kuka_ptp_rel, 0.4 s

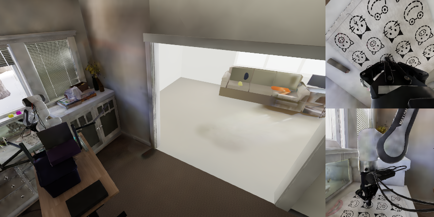R joints 4 21 13 -136 -13 157 48, 472 162 19, 0 0 -100, 33 94 0, 4. Camera -2008 -5 1477, 63 -58 -52, -68 -73 0

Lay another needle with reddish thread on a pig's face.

PTP_REL {A1 -2.88, A2 -6.57, A3 2.77, A4 -1.81, A5 3.51, A6 -4.54, A7 -3.99}
GRIP(20.0)
